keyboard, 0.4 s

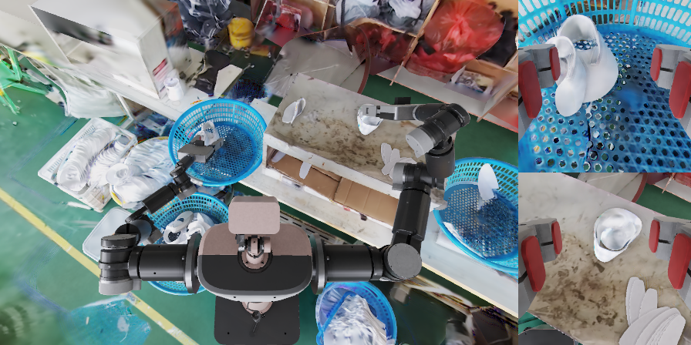R 455 831 709, 0 74 67, 100 0 0, 106. L -264 1297 898, 18 59 79, 98 -3 -20, 106. Camera 1028, 0 88 47, 100 0 0

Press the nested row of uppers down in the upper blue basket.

R> x1 L> a9 r4 w6 i1 q1 x1
